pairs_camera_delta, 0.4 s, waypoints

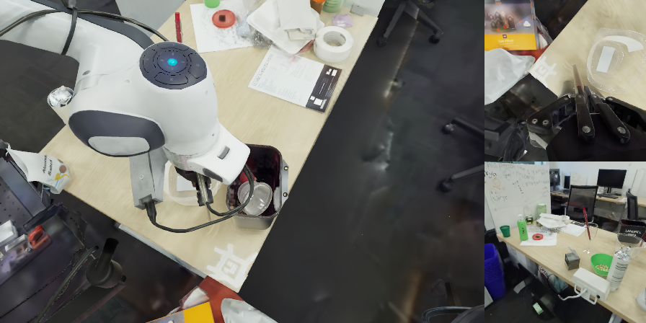R -80 55 636, -2 46 89, -25 -86 44, 8. Camera 845, 1 -46 -89

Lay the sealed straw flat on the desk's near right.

position x=-126 y=+48 z=+63 rotation rx=+0.7 ry=+3.1 rz=+3.3 grip=+1
